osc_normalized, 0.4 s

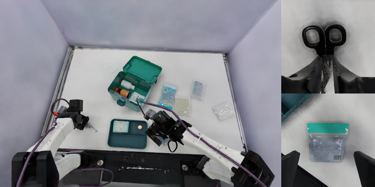R 172 -98 57, 20 25 -95, 78 -62 0, 91. L 200 355 17, 14 36 -92, 94 -35 1, 19. Camera 49 10 866, 39 2 -92, 5 -100 0

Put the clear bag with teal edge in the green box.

[-0.004, 0.000, -0.163, 0.004, -0.004, -0.046, -1.00, 0.000, 0.000, 0.000, 0.000, 0.000, 0.000, 0.69]
